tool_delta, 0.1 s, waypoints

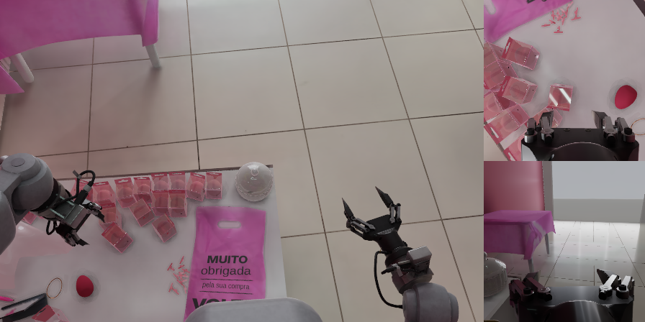R 279 971 383, -30 26 92, 95 -1 31, 88. L -358 994 298, 12 99 -2, -50 4 -87, 59. Camera 1116, -1 90 44, 100 1 0

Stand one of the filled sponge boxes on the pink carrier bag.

L514485517495497514499
